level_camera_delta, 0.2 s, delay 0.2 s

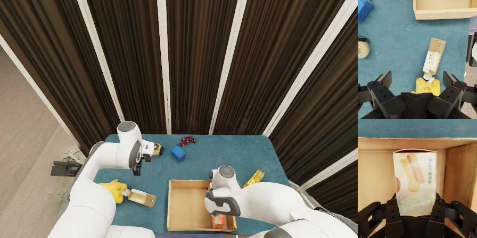R 220 1026 315, 1 100 -2, 100 -1 0, 43. L -202 804 401, 0 100 -1, -4 -1 -100, 85. Camera 1120, 0 73 68, 100 0 0

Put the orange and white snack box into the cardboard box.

R498519498502502501460
